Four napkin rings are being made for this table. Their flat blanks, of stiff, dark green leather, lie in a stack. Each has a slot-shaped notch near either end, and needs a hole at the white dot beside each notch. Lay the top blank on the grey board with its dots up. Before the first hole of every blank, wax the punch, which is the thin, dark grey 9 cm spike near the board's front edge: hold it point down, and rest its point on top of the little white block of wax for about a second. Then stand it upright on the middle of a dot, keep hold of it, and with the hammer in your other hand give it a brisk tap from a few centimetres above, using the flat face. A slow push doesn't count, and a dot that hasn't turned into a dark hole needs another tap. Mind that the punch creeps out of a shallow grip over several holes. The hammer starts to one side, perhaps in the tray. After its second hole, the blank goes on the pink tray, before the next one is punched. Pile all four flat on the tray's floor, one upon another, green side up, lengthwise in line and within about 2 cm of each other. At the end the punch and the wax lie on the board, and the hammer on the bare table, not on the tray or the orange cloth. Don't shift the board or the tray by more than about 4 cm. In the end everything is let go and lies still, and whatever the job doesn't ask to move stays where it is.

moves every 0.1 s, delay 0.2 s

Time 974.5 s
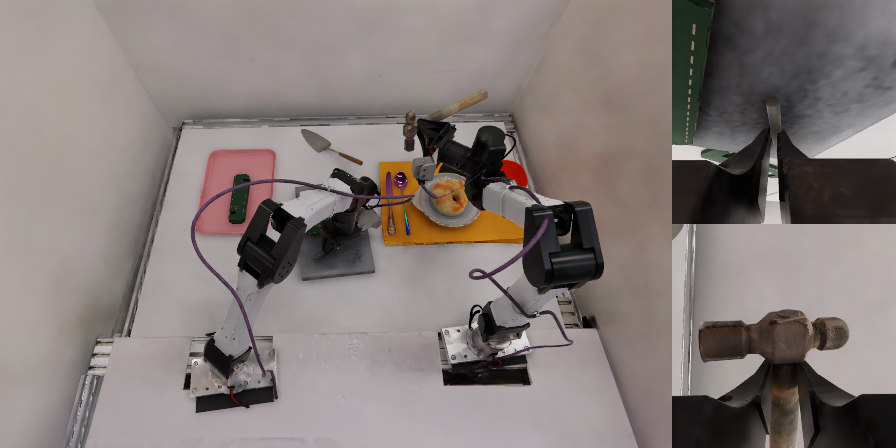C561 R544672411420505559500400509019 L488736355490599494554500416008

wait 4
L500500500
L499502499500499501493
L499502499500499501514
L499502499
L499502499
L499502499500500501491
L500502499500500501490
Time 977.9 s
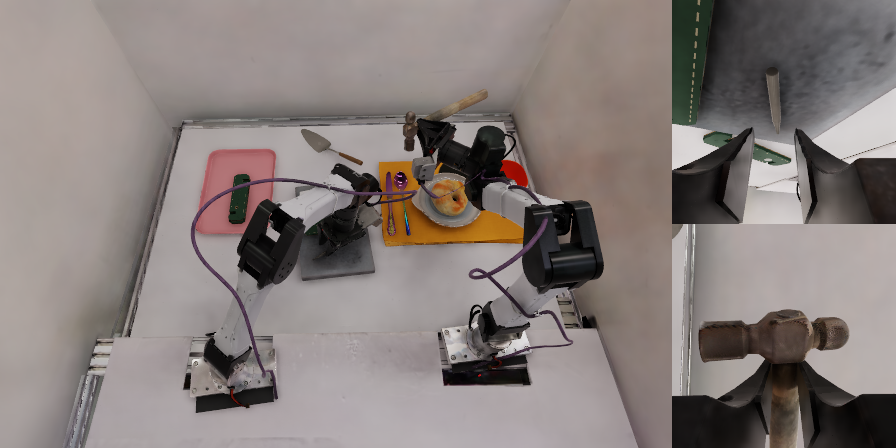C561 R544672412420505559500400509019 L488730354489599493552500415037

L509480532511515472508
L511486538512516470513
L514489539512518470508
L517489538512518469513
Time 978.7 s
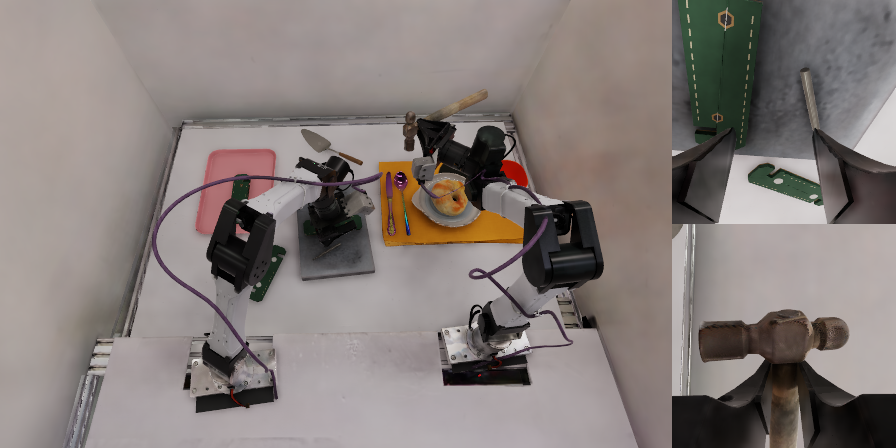C561 R544672412420505559500400509019 L487729365524597499531492405064

L514484522511511480505
L513484521511510481500
L511482521510508483500
L510482521510507484500
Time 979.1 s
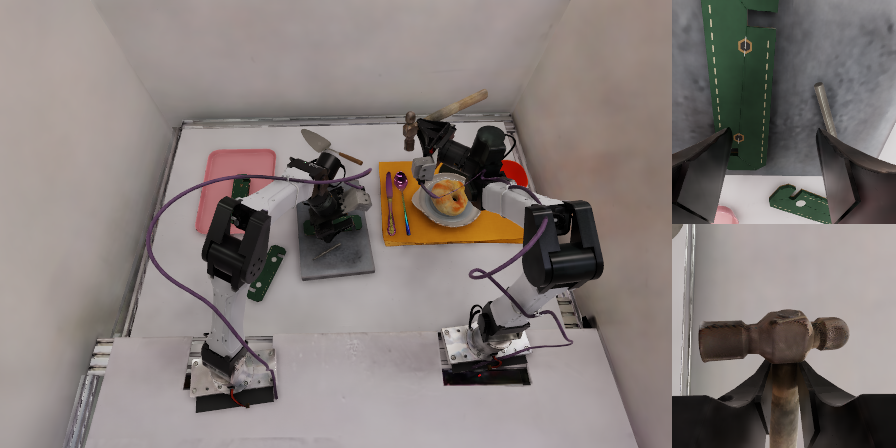C561 R544672412420505559500400509019 L490730369536593500521492403070

L510482521510508484500
L510483518509507485500
L509484515508505487500
L508484512507504490500
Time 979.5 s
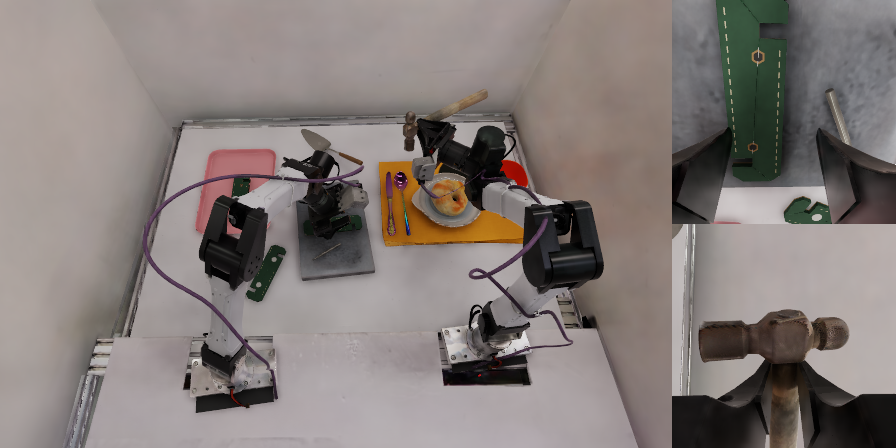C561 R544672412420505559500400509019 L491730372544590501516494401070

L508484511507503491500
L507484511507503492500
L506484511506502492500
L505484509506502493500
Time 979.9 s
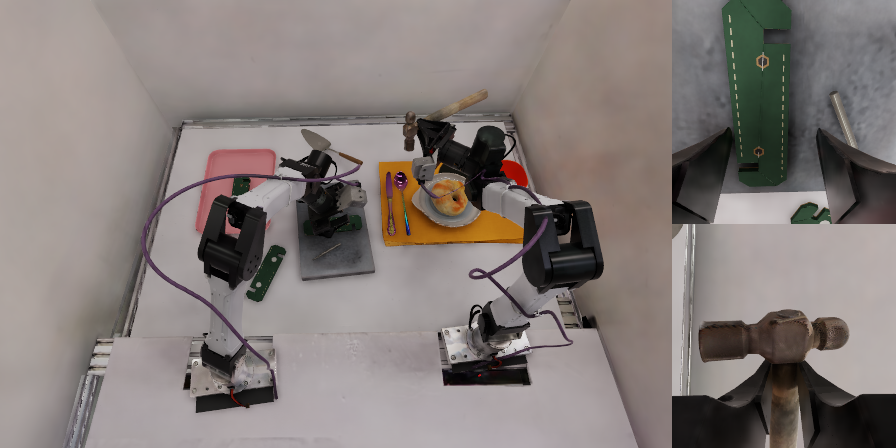C561 R544672412420505559500400509019 L491730373547588502514495401070

L503486507505501495500
L503491504503500497500
L502497501
L500503499
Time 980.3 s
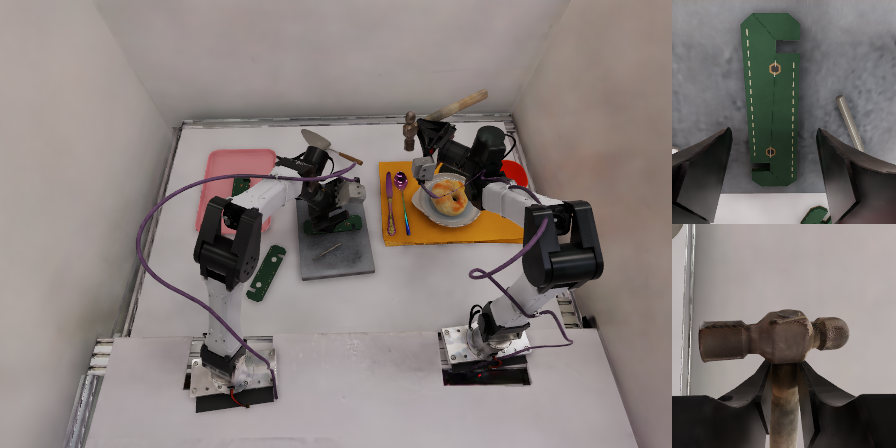C561 R544672412420505559500400509019 L493726375553585506512499401070

L499504498
L499504498
L499504499
L499504499
L499504499
L499504499
L498504499
L498504499
L499510499
L500516499499498501500
L500516499
L500518501
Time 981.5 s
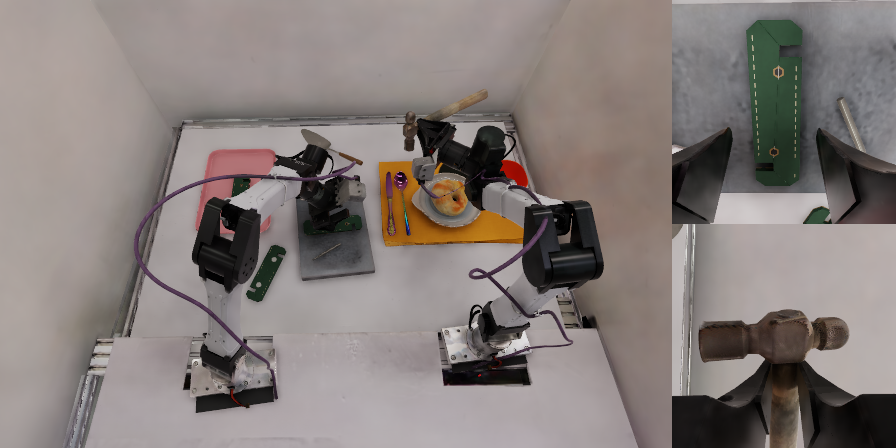C561 R544672412420505559500400509019 L493726375554584506512500401070

L500517503
L500517504
L500517504
L500515504
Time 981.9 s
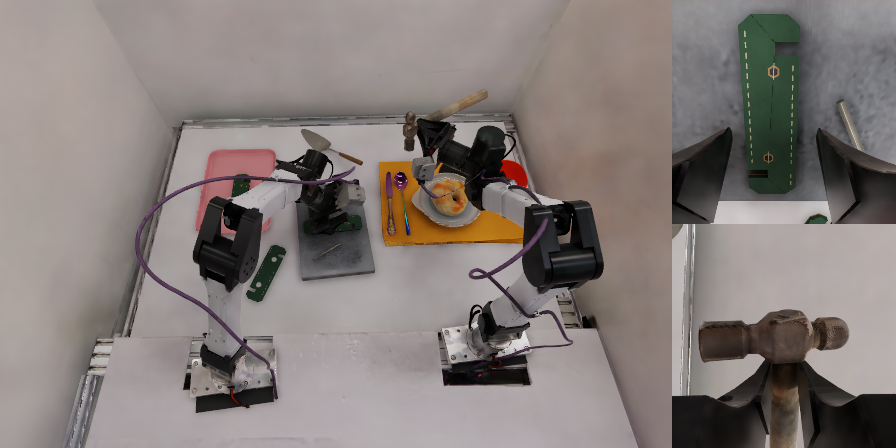C561 R544672412420505559500400509019 L493729375554584506513499401070

L500514504
L499514503
L499514503
L499511503
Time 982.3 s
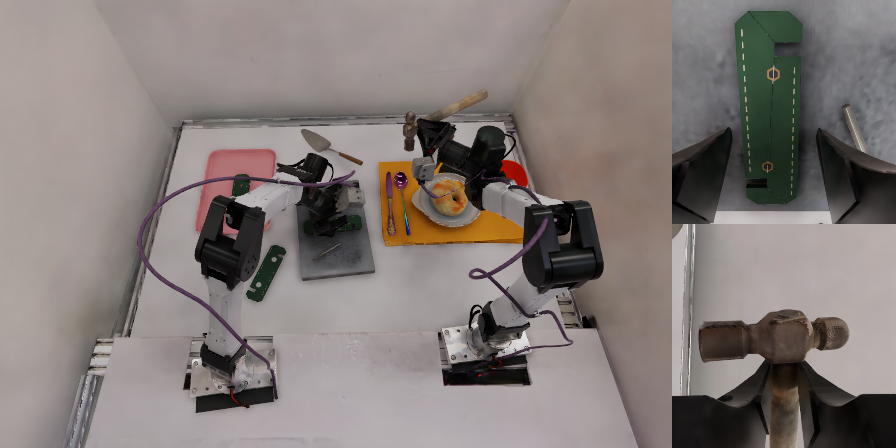C561 R544672412420505559500400509019 L493733375554584506513499401070

L499509503
L499506503
L499506502
L499506502
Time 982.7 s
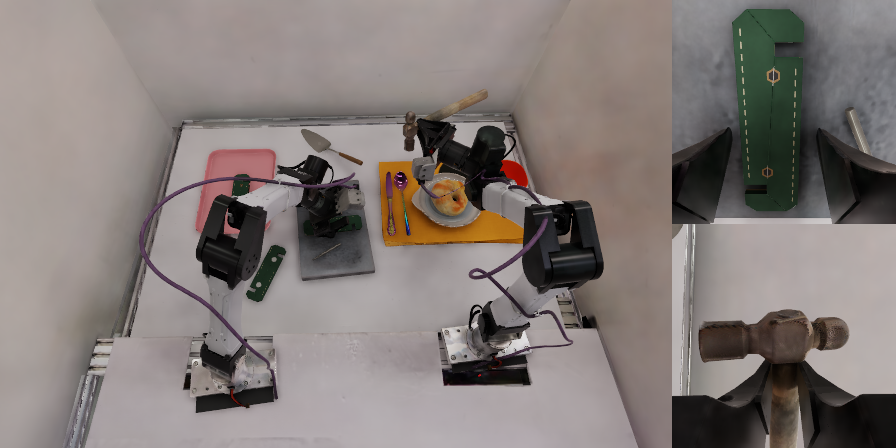C561 R544672412420505559500400509019 L493734375554584506513499401070

L499506501
L499505501
L499504501
L499502502
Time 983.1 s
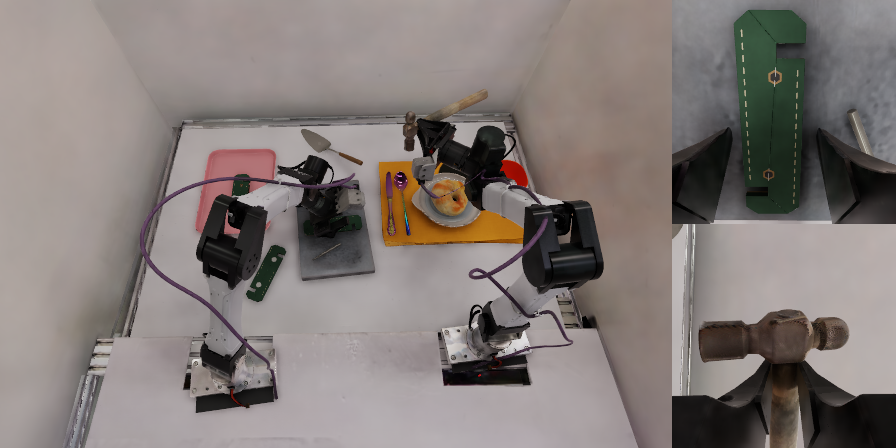C561 R544672412420505559500400509019 L493735375554584506513499401070

L499502502
L499502501
L499502501
L499502501
L499502501
L499502501
L499501501
L499501501
L499501501
L499499501500500501490
L499498501500500501490
L499498500500500501462
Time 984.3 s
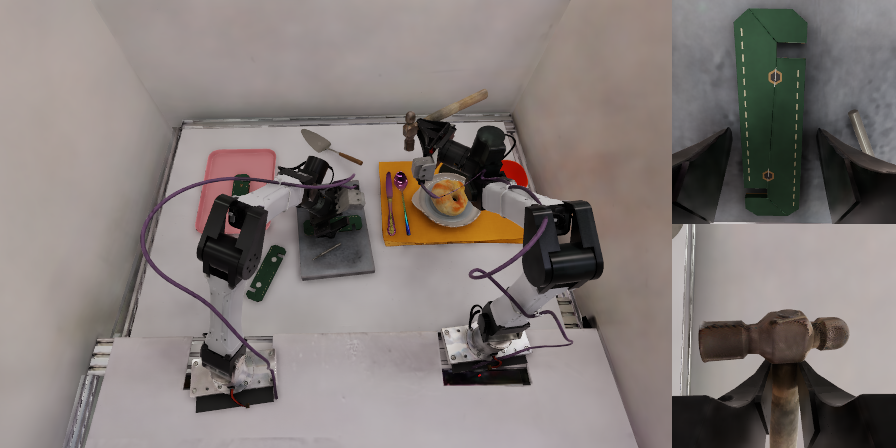C561 R544672412420505559500400509019 L493735375554584507514499401069

L500498499500501500468
L500498499500501500477
L501498499500501500484
L501498499500501500484
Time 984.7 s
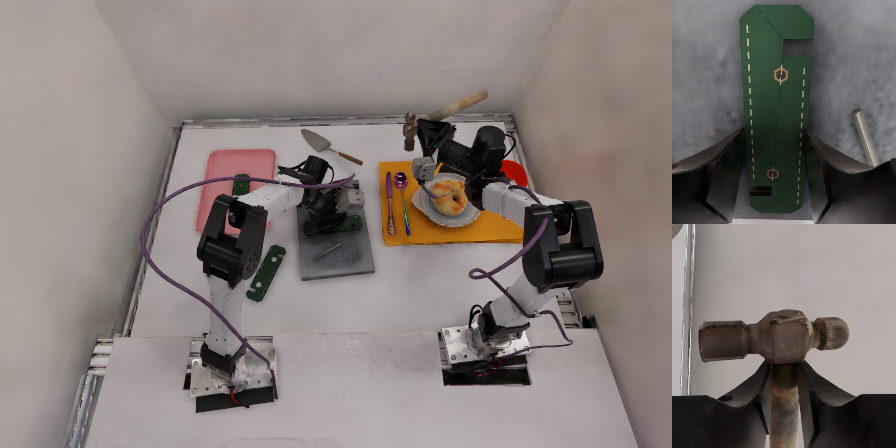C561 R544672412420505559500400509019 L493735376553585508515499401048

L501498499500501500484
L501483499
L501468499
L500463499
L502460500
L495458502501497497490
L487454505502492496490
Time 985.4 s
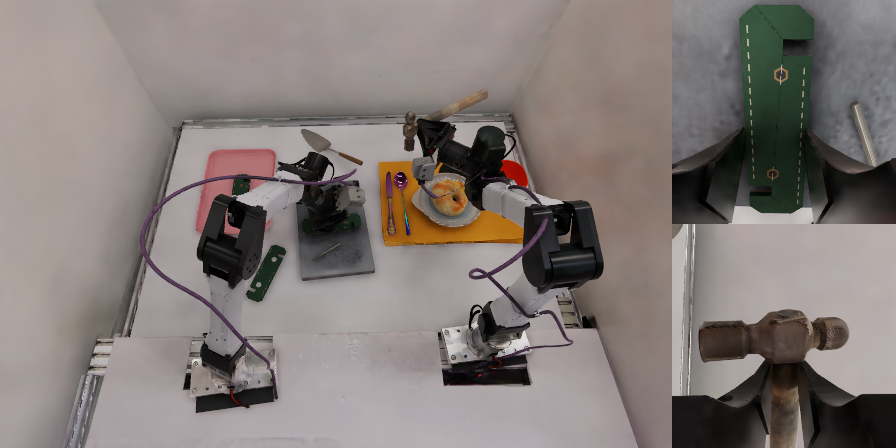C561 R544672412420505559500400509019 L492732376550586507516499401048

L476454511503485496490
L467454517505478495490
L461459520506474495490
L460469518505473495490
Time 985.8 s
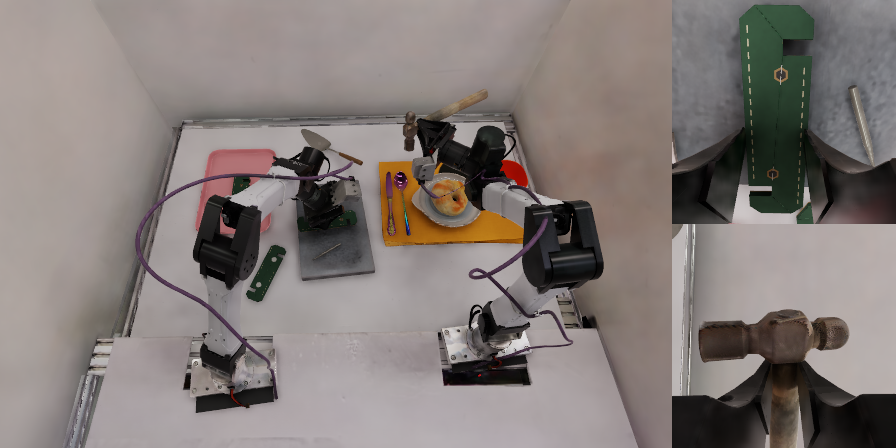C561 R544672412420505559500400509019 L487728377549587509522497403048

L461476518505474495490
L462479519505474495490
L463477521506473495490
L462474523508473495490
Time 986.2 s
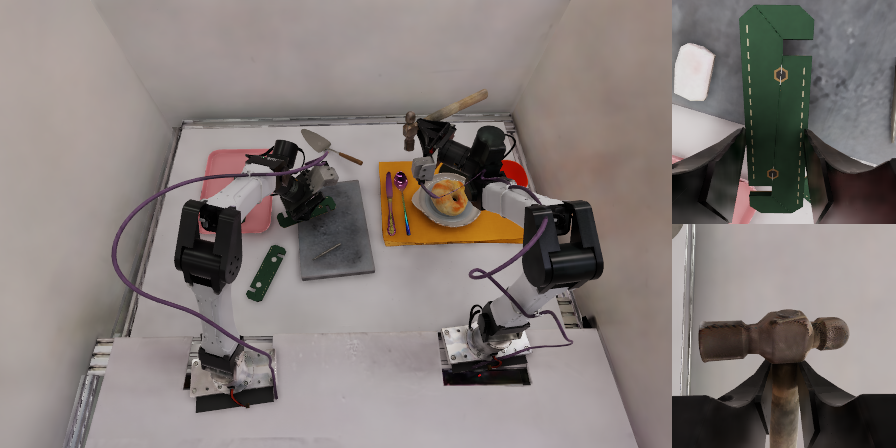C561 R544672412420505559500400509019 L473725382544587521546498411048

L463473524509473495490
L462473524509473495490
L462473525509473496490
L461474525509473496490
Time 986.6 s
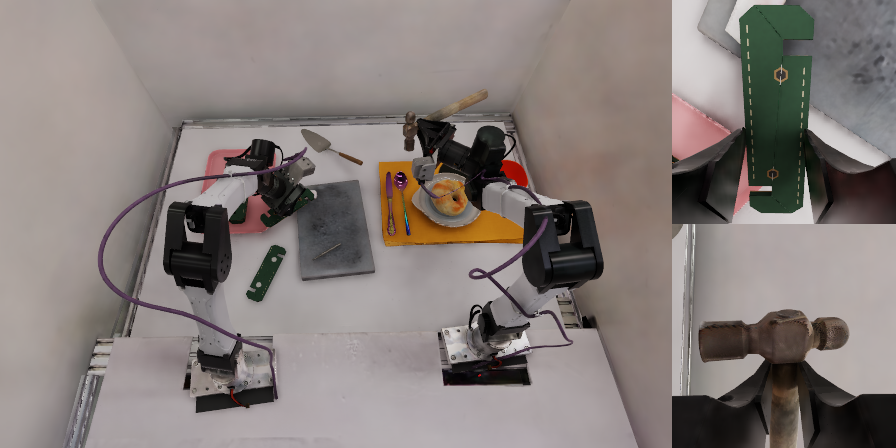C561 R544672412420505559500400509019 L459726386537587533568499426048

L461474525509473496490
L460474525509473496490
L459475525509473496490
L459476526509473497490
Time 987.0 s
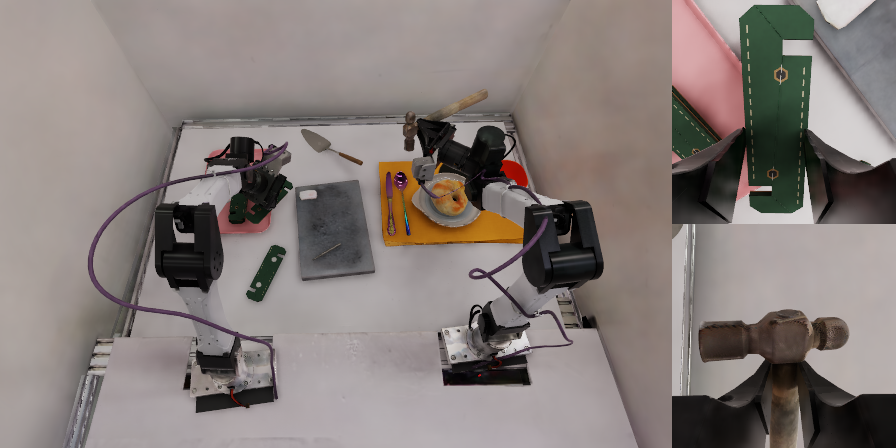C561 R544672412420505559500400509019 L444725392526586544586500449048

L460479528509473497490
L464482529509474498490
L475484526509480498490
L481491523508483498490
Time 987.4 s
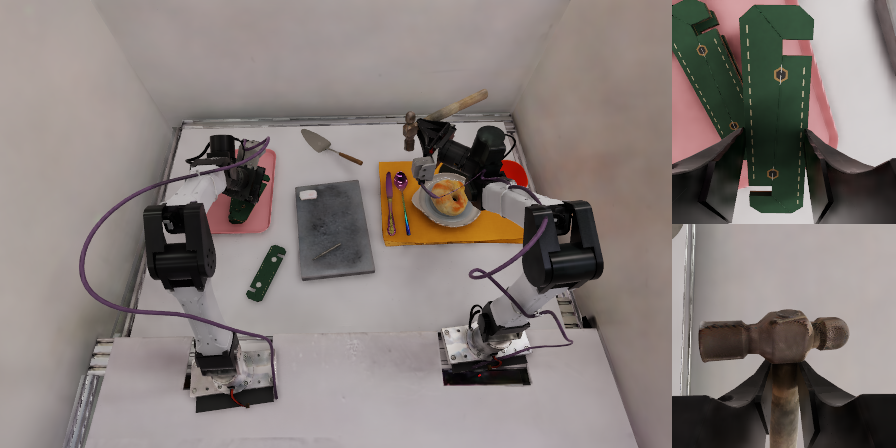C561 R544672412420505559500400509019 L432724395515586550595501470048

L485493520508485498490
L487493520508487498490
L489493519508488498490
L490492518508490498490
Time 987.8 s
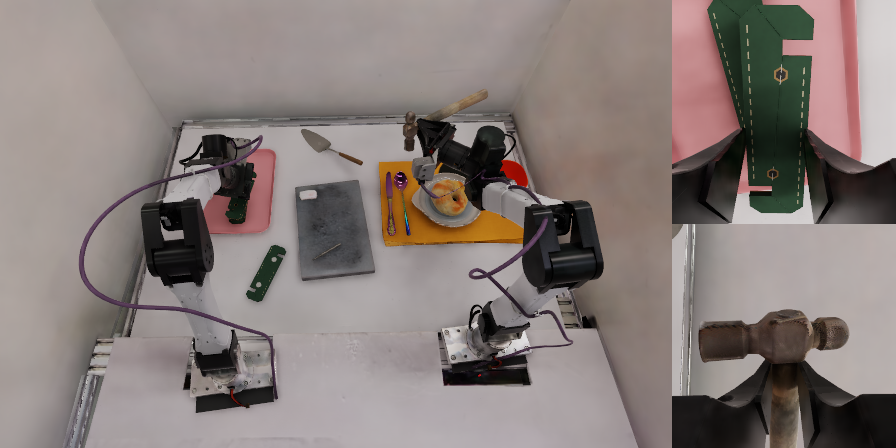C561 R544672412420505559500400509019 L425727398506585552599502486048

L492489516508492498490
L493489515508493498490
L494490514508493498490
L493492514507493498490
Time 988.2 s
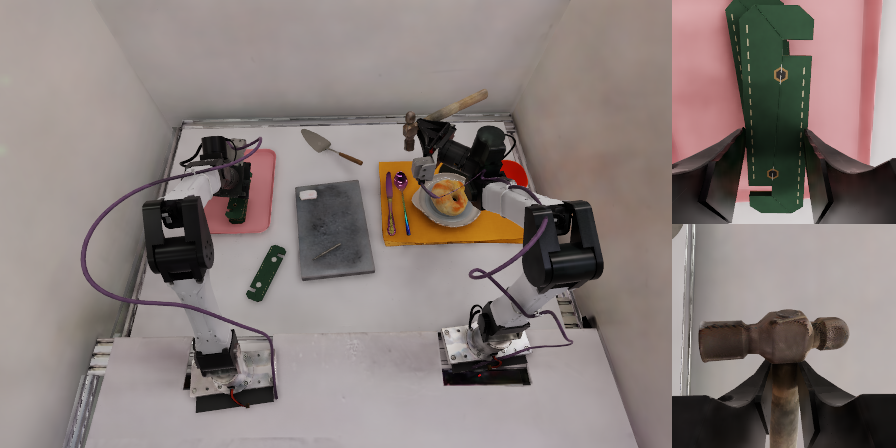C561 R544672412420505559500400509019 L423729399502585553600502494048

L493495513507493498490
L494494511506494498490
L496491510506496499490
L499489509506497499490
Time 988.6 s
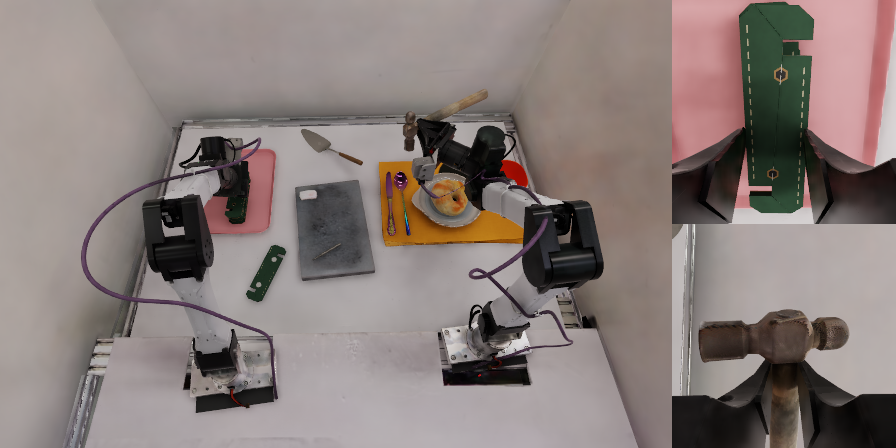C561 R544672412420505559500400509019 L421730401499584554600502499048

L500489508506498499490
L500489508505498498490
L500489507505498498490
L501489507505499498490
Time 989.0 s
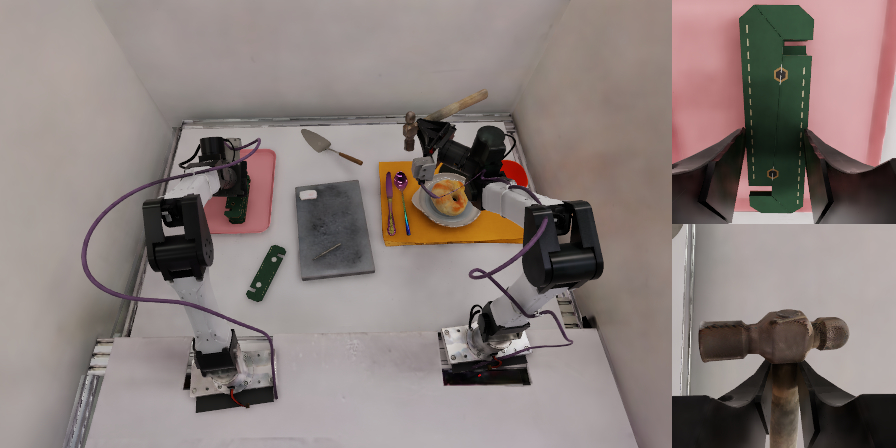C561 R544672412420505559500400509019 L420730401498583555600502501048

L501490506504499499490
L501491504503500499490
L501492502
L501493501
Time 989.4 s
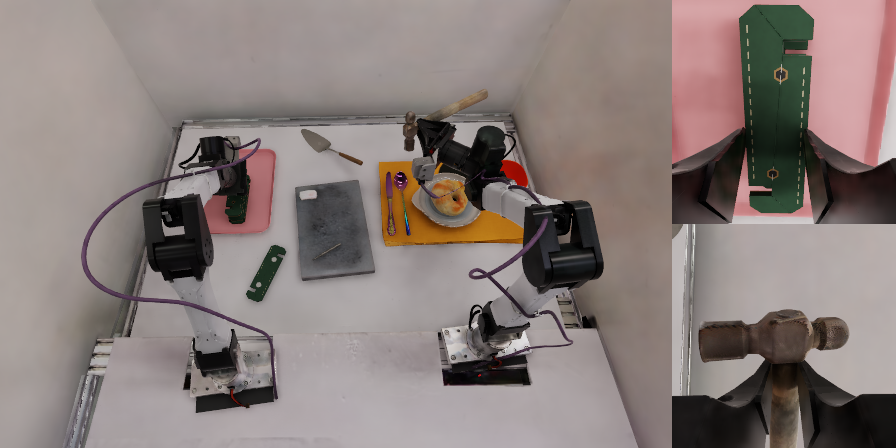C561 R544672412420505559500400509019 L420730403497582557600501503048

L501493501
L501493501
L501493501
L500494501
